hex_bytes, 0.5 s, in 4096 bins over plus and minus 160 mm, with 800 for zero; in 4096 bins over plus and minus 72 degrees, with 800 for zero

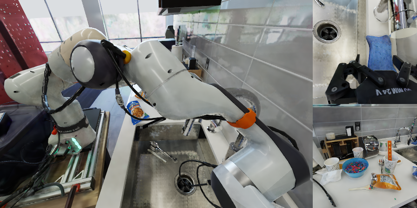R 277 546 193, 27 82 50, 95 -30 -2, 88. Camera 715, -2 55 83, 100 4 0

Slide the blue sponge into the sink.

8067F87F67FD8008015E8
